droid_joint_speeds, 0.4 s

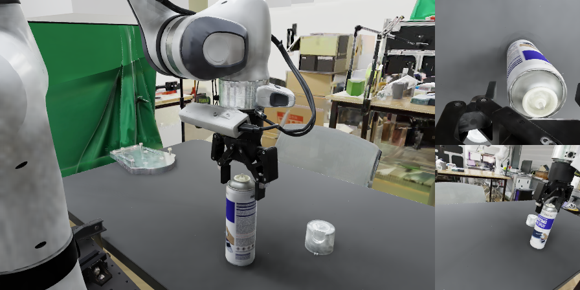R joints -19 -11 17 -162 9 152 -9, 369 -22 152, 1 0 -100, 2 100 0, 88. Camera -55 -416 436, 64 70 -31, 74 -67 0

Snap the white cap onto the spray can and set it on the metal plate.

[-0.08, 0.09, -0.08, 0.38, -0.13, -0.30, -0.02, 0.00]
